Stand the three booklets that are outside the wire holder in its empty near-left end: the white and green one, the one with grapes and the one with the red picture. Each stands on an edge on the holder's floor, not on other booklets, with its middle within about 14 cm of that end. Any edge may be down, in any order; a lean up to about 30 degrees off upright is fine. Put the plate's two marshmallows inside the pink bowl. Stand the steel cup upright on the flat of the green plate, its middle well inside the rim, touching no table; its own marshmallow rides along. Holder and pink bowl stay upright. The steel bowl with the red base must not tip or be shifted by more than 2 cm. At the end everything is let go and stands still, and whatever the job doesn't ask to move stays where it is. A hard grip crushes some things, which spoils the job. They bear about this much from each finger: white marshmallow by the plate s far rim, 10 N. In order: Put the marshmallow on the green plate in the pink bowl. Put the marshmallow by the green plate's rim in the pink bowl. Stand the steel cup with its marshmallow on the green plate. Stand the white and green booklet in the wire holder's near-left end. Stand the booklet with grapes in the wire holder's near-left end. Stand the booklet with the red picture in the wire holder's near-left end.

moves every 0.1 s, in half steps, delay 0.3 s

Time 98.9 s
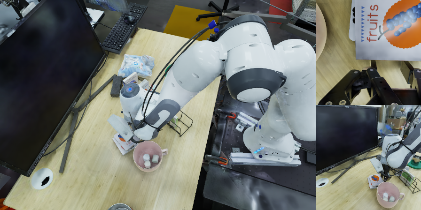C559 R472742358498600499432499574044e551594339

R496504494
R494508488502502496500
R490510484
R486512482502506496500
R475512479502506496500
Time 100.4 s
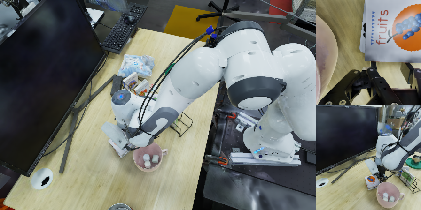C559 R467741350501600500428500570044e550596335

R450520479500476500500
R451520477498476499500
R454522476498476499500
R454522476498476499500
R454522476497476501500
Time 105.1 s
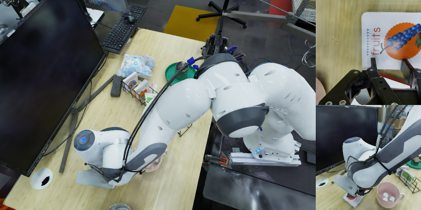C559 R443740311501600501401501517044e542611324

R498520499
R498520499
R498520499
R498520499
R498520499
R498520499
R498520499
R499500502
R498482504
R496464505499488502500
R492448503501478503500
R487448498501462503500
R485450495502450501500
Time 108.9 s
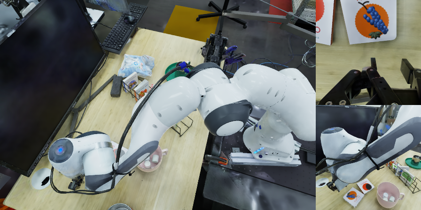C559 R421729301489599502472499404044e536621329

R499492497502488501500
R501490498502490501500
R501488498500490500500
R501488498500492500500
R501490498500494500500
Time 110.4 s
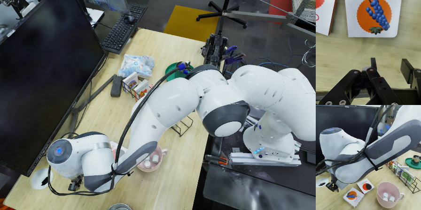C559 R420729300488599502483500402044e536623329

hold
hold
hold
hold
hold
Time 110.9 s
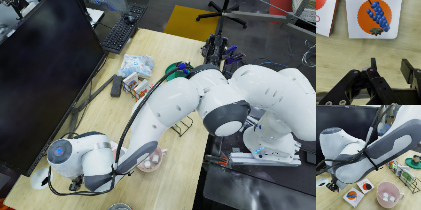C559 R420729300489599502483500402044e536622329

hold
R502518519500498500500
R504532533500496500500
R504538539499494502500
R499544530498494504500
R496544518500494504500
R493540506
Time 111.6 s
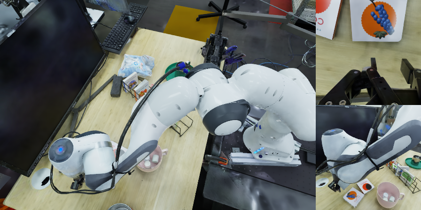C559 R421731303490599503483501401044e536622330

R490538498
R486532498
R484530497
R483530499
R481526498
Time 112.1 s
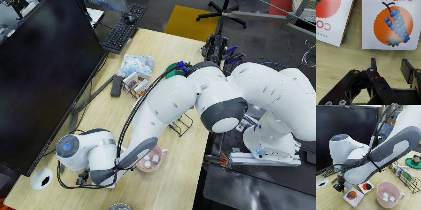C559 R423737306491600502484501401044e535623332

R481528498
R480528500
R479526499
R479522499
R478518500
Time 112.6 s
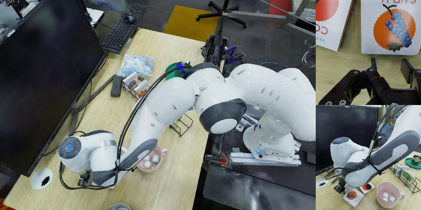C559 R424740306491600502485501401044e535624332

R476514500
R476512500
R476512500
R478512500
R482510500
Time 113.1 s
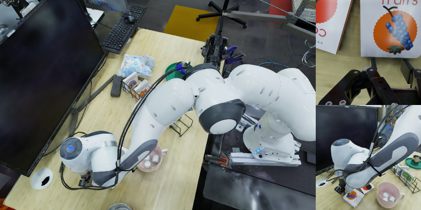C559 R424742306491600502485500401044e535625332

R489506499
R495502497
hold
hold
hold
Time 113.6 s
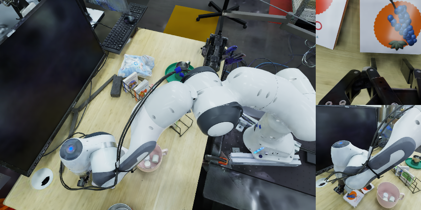C559 R421743306488599502486500401044e534628331

R504498502
R504498502
R504498502
R504498502
R504498502
R504498502
R504498502
R513498502
R522498500
R534496498
R544496496
R552496498499504497500
R556496498499508497500
R559496501499514497500
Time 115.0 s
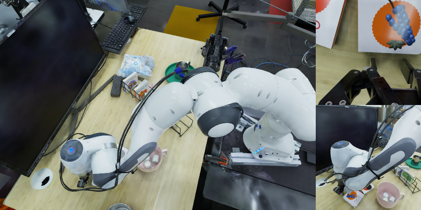C559 R422743306488599502487501401044e534627331

R557496505500520500500
R557496505501524498500
R557496505501524498500
R558496503501526498500
R559496501498526499500
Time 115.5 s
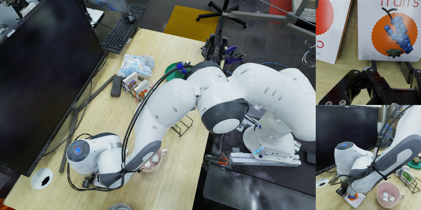C559 R427743306488599502481500402044e536622331

R561496498498524499500
R564496495498522499500
R563496488499514497500
R564496482499506497500
R562496481
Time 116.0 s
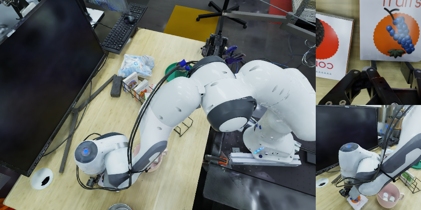C559 R434743307488599505468501405044e538616330

R560496482498506499500
R559496488498514499500
R557496492498520499500
R559494488498516499500
R559494484498512499500
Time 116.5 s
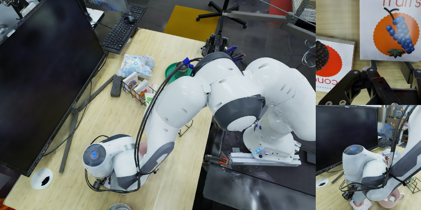C559 R441743305489599505464501407044e541611328

R557496478498502499500
R554496475498496499500
R550494473498490499500
R549494472498486499500
R551494476498488499500
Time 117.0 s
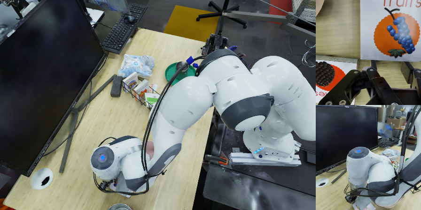C559 R447743303489599506459501409044e543607326

R554494479498494499500
R557494483500502500500
R559494484500506500500
R557494483500504500500
R555494482500500500500
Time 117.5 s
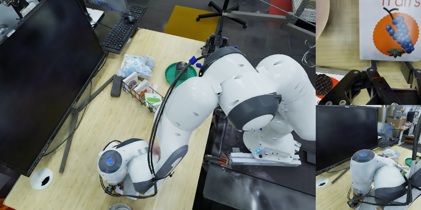C559 R453743299489599505463500407044e545604325

R549494481501492503500
R543494479501486503500
R545492479504486506500
R547492480505488509500
R549492481504488511500
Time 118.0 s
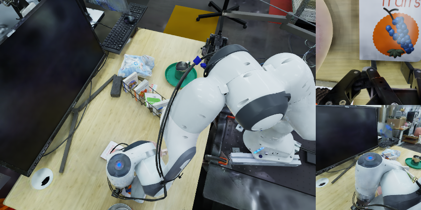C559 R460743296489599505464500407044e548601323

R550492479502486510500
R548492478500484509500
R544492481501482507500
R548494483501484503500
R549492486501486498500
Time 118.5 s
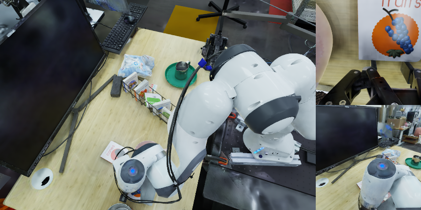C559 R465743293483598505473501404044e551598321

R552494485498486495500
R550494484497484492500
R549494481497482492500
R546494482496480489500
R547494485496482489500
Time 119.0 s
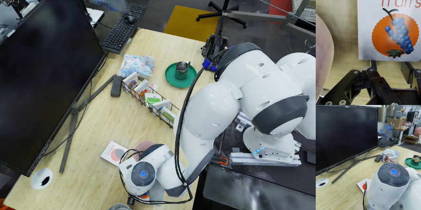C559 R471743290482598505481501402044e553596320

R550494488498486490500
R554494493498490490500
R561492493500494491500
R561492493500496491500
R558492494499496493500
